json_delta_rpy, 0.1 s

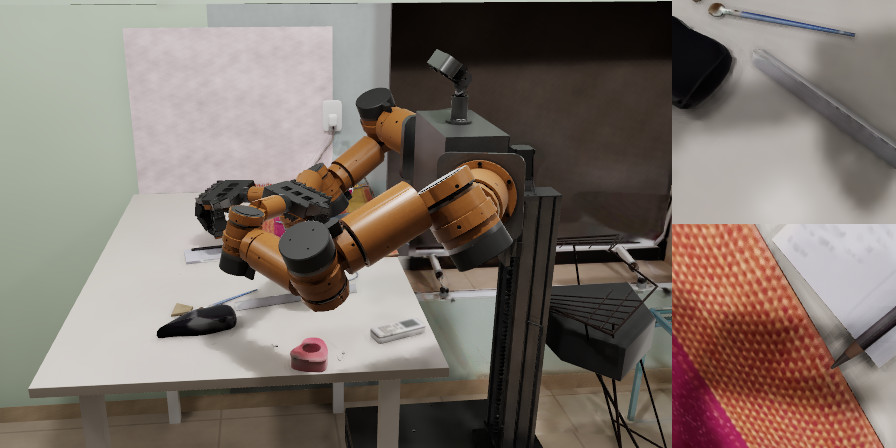R 585 -272 52, -3 0 -100, -28 96 1, 31, tips -97 -79 144, -91 -106 144, -67 -124 145, -37 -90 42, -19 -109 35. L 322 115 162, 3 -2 -100, 6 -100 2, 50, tips -95 75 148, -103 125 152, -80 144 149, -37 91 43, -19 109 34. Camera 435 1773 820, -10 -93 -34, -99 11 0

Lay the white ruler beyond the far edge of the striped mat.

{"left": {"position": {"x": 11.5, "y": -3.6, "z": -24.7}, "rotation": {"roll": 1.2, "pitch": 0.5, "yaw": 1.4}}}
